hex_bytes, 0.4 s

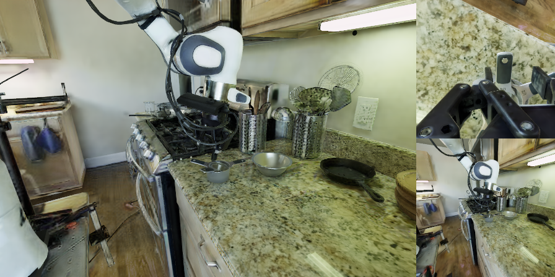R -11 256 585, -20 98 -3, -75 -13 65, 50. Camera 374, -1 33 94, 100 4 0

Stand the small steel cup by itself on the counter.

7CE7FF8787DC8207EE701
